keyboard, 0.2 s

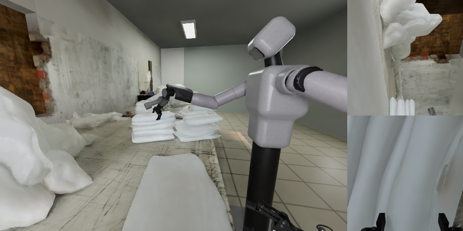R -148 229 1129, -41 74 53, -45 -68 58, 70. L 185 315 283, -82 0 58, 0 -100 0, 70. Camera 426, 0 20 98, 100 0 0

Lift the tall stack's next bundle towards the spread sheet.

R> a1 f9 s1
